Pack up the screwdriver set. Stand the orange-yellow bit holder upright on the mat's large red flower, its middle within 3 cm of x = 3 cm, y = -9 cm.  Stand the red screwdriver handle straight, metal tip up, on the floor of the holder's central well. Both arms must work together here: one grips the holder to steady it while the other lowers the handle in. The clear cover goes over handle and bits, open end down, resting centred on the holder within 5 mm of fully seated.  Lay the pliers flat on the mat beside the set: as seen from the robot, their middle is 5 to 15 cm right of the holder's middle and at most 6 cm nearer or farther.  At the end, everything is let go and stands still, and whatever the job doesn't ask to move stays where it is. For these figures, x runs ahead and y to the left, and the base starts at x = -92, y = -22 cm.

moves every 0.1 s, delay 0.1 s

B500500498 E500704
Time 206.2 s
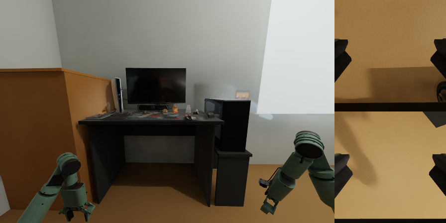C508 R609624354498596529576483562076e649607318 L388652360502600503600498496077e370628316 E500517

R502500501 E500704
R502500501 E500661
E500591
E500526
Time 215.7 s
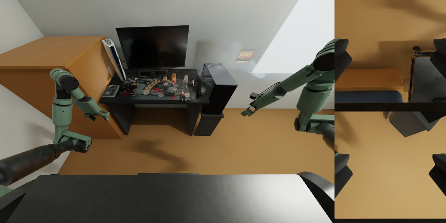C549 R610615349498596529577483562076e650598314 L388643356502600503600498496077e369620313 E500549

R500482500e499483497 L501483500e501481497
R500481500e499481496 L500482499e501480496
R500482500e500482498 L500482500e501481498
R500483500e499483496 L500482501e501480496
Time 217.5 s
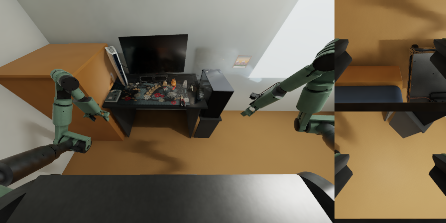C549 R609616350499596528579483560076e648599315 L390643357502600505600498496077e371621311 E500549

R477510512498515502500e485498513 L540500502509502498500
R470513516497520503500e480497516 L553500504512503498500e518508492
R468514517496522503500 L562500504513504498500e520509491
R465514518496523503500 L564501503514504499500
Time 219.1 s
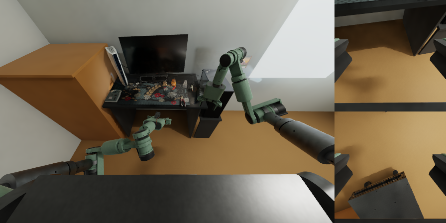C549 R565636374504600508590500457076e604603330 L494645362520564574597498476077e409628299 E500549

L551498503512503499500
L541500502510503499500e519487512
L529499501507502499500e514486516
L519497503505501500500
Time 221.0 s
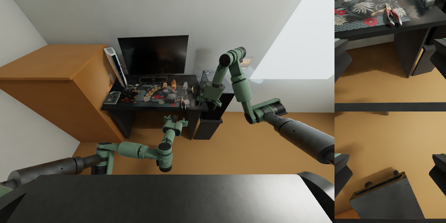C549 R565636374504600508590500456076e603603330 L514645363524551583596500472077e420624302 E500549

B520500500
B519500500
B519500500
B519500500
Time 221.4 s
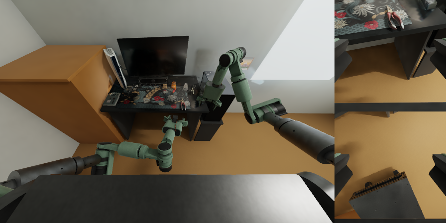C549 R565636374504600508590500456076e603603330 L514645363524551583596500472077e420624302 E500549

B519499500
B520499500
B520499500
B520499500
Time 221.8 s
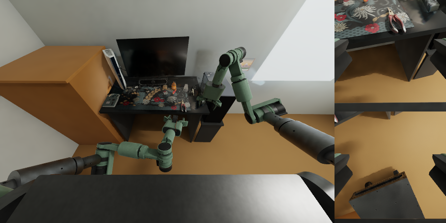C549 R565636374504600508590500456076e603603330 L514645363524551583596500472077e420624302 E500549

B520499500
B519499500
B519499500
B519499500
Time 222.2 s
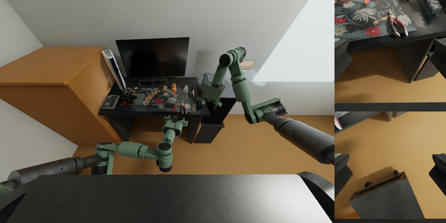C549 R565636374504600508590500456076e603603330 L514645363524551583596500472077e420624302 E500549

B519499500
B519499500
B520499500
B520499500
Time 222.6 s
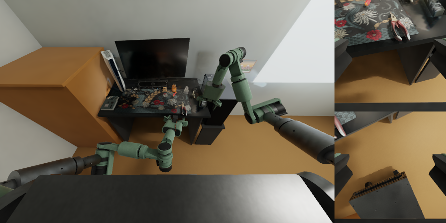C549 R565636374504600508590500456076e603603330 L514645363524551583596500472077e420624302 E500549

B520499500
B520499500
B519499500
B519499500
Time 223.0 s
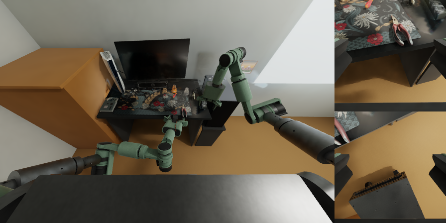C549 R565636374504600508590500456076e603603330 L514645363524551583596500472077e420624302 E500549

B519499500
B519499500
B520499500
B520499500
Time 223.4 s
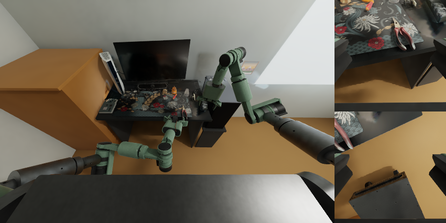C549 R565636374504600508590500456076e603603330 L514645363524551583596500472077e420624302 E500549

B520499500
B519499500
B519499500
B519499500
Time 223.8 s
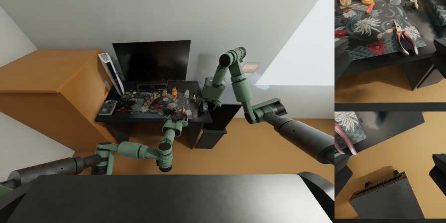C549 R565636374504600508590500456076e603603330 L514645363524551583596500472077e420624302 E500549

B519499500
B520499500
B520499500
B520499500
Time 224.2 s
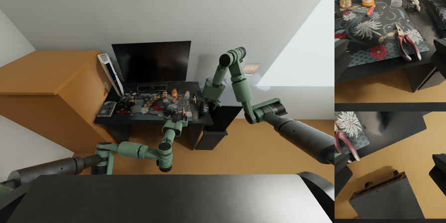C549 R565636374504600508590500456076e603603330 L514645363524551583596500472077e420624302 E500549

B520498500
B519498500
B519498500
B519499500
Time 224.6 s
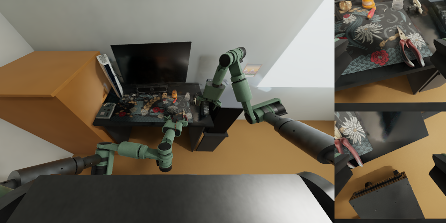C549 R565636374504600508590500456076e603603330 L514645363524551583596500472077e420624302 E500549

B519499500
B520499500
B520499500
B520499500
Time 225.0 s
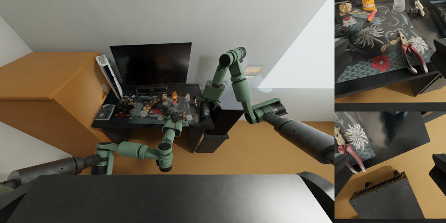C549 R565636374504600508590500456076e603603330 L514645363524551583596500472077e420624302 E500549

B520499500
B519499500
B519499500
B519499500
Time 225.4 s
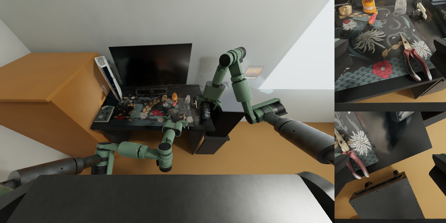C549 R565636374504600508590500456076e603603330 L514645363524551583596500472077e420624302 E500549

B519499500
B520499500
B520499500
B520499500
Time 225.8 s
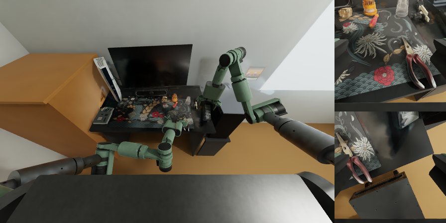C549 R565636374504600508590500456076e603603330 L514645363524551583596500472077e420624302 E500549

B520499500
B519499500
B519499500
B519499500
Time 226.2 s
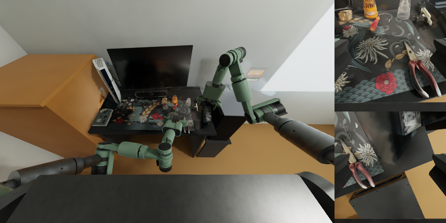C549 R565636374504600508590500456076e603603330 L514645363524551583596500472077e420624302 E500549

B519499500
B519500500
B519502500
B519503500
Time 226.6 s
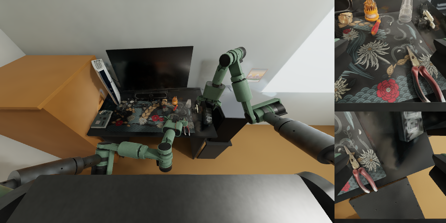C549 R565636374504600508590500456076e603603330 L514645363524551583596500472077e420624302 E500549

B519505500
B519506500
B518507500
B518507500
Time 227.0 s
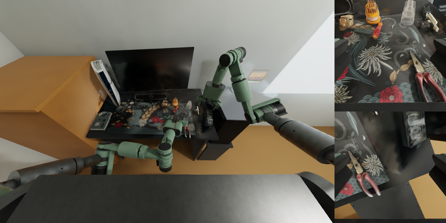C549 R565636374504600508590500456076e603603330 L514645363524551583596500472077e420624302 E500549

B518507500
B518507500
B519507500
B519507500
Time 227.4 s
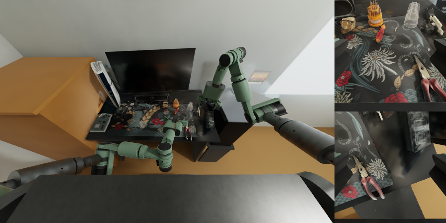C549 R565636374504600508590500456076e603603330 L514645363524551583596500472077e420624302 E500549

B519507500
B518507500
B518507500
B518507500
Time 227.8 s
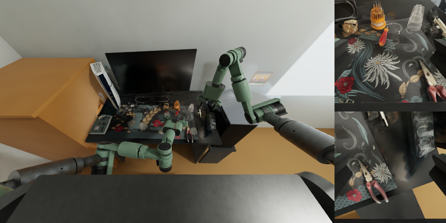C549 R565636374504600508590500456076e603603330 L514645363524551583596500472077e420624302 E500549

B518507500
B518507500
B518507500
B519507500
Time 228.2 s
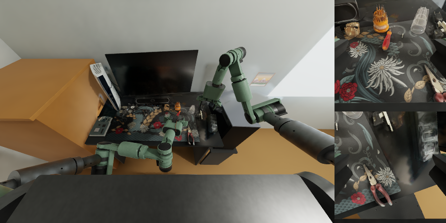C549 R565636374504600508590500456076e603603330 L514645363524551583596500472077e420624302 E500549

B519507500
B519507500
B519507500
B518507500
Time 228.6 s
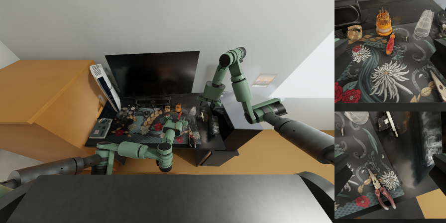C549 R565636374504600508590500456076e603603330 L514645363524551583596500472077e420624302 E500549

B518507500
B518507500
B518507500
B518507500
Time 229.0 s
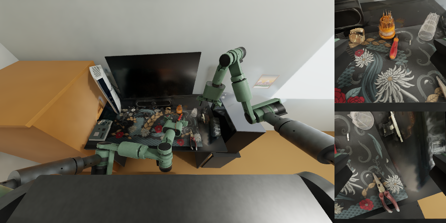C549 R565636374504600508590500456076e603603330 L514645363524551583596500472077e420624302 E500549

B519507500
B519507500
B519507500
B518507500
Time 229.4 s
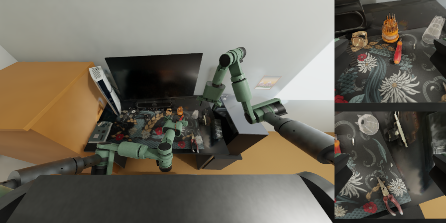C549 R565636374504600508590500456076e603603330 L514645363524551583596500472077e420624302 E500549

B518507500
B518507500
B518507500
B519507500
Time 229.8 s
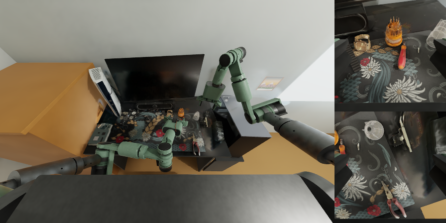C549 R565636374504600508590500456076e603603330 L514645363524551583596500472077e420624302 E500549

B519507500
B519507500
B514505500
B509504500
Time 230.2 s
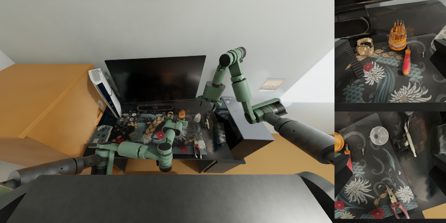C549 R565636374504600508590500456076e604603329 L514645363524551583596500472077e420624302 E500549

B504502500
hold
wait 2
L504506505
L507513510
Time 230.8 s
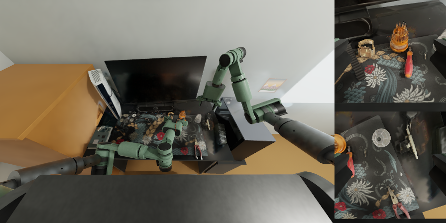C549 R565636374504600508590500456076e603603330 L515646364524550583596500472077e421623303 E500549

L512523518
L516531525e506487516
L517534527e509485517
L517532527500501501500
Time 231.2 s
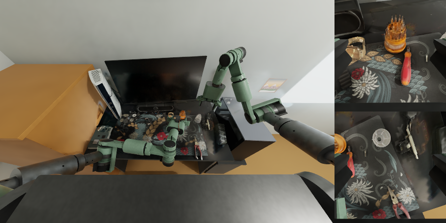C549 R565636374504600508590500456076e603603330 L522658373525550583596499471077e423621305 E500549

L516526521
L513522518
L509515513e510489508
L506510509e507489510
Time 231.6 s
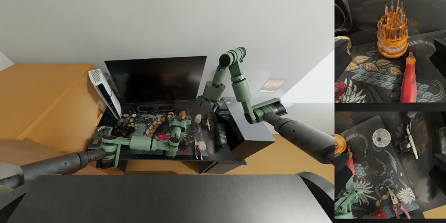C549 R565636374504600508590500456076e603603330 L526669381524551583596500472077e428617308 E500549

L504504505
hold
hold
hold
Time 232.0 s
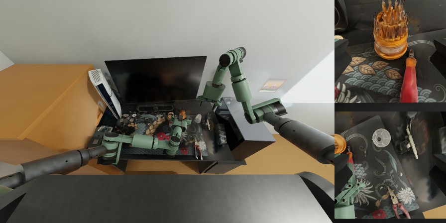C549 R565636374504600508590500456076e603603330 L527670382525551583596500472077e430615309 E500549

L502503506500500500490
L504507513500500500490
L505509516500500500484
L505509518500500500492e510488507
L506509518e511487507
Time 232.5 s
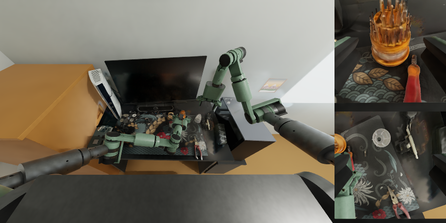C549 R565636374504600508590500456076e603603330 L529674388525551582596499472059e433613310 E500549

L506508519
L505508514
L504506511
L503502506500500500483
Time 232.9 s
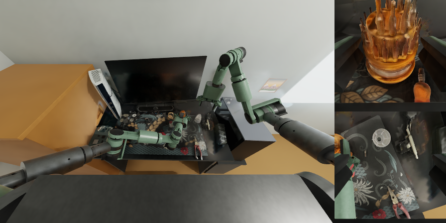C549 R565636374504600508590500456076e603603330 L531678395525551583596500472058e437610310 E500549

L501500501500500500483e501495504
L500500499500500500488e499496505
L500499501500500500492
L500499501500500500492
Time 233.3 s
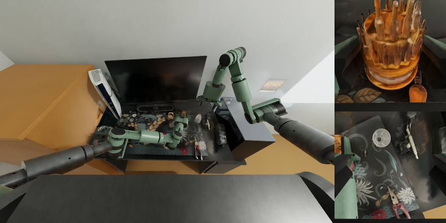C549 R565636374504600508590500456076e603603330 L532678394525551582596499471050e438609311 E500549

L500500500500500500492
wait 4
L498490499
L497481497
L490475492
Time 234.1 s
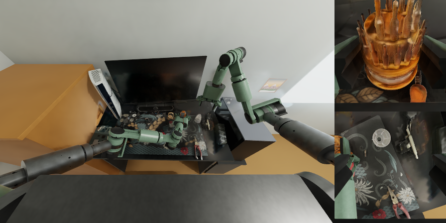C549 R565636374504600508590500456076e603603330 L531673393525551582596500471050e433609314 E500549

L484474485500501500490
L470485473500503500490e455505519
L459497462500504500490e446512513
R493505502498500501500 L455503460500504500490
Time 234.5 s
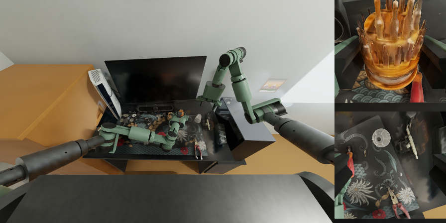C549 R565636374504600508590500456076e602603330 L520666383529551581594499467050e420611319 E500549

R486511504497500502500 L456503459500504500490
R476519506495500503492 L456503458500504501490
R468525508494500503492 L457502458500504501490
R460530510493500503487 L458503459500504500490
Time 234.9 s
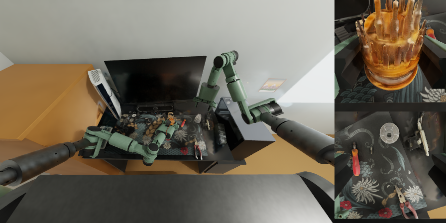C549 R555644377500600501590501456069e596603330 L502667365534550579592499461050e399617318 E500549

R456533512492500504493e462494500 L458503460500504500490
R459532511492500504492e463491501 L468509470500503501490
R461530509492500504495 L478515479
R474525506495500503491 L488518488e485508486
